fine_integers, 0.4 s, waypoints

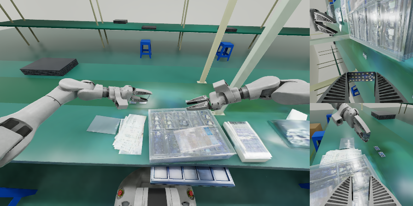R 492 -184 207, 20 81 -55, 97 -24 0, 38. L 580 63 196, 34 -86 -39, 4 42 -90, 60. Base. Camera 52 25 650, 72 -1 -70, 0 -100 2
49213,-18420,20728,-18536,-14433,-9930,3789,57984,6333,19590,-2153,23699,-15187,5999,0,0,0

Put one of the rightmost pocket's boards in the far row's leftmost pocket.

48237,-26423,17728,-21990,-17284,-5423,3726,62960,14348,14590,-1382,25381,-9928,5396,0,0,0
